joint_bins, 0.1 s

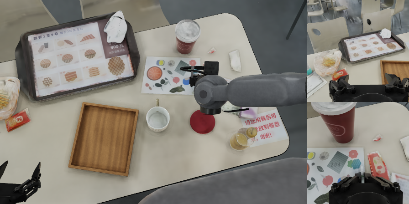R joints 11 42 -90 98 126 11 50, 506 -252 3, 49 -12 -86, -25 -97 0, 9. L joints 117 -69 -73 -137 -24 34 32, 289 330 216, 77 -22 -60, -27 -96 0, 89. Camera 111 10 1080, 30 -7 -95, -22 -98 0

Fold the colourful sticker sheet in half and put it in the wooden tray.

128 128 128 129 128 128 128 0 128 128 128 128 128 128 128 255
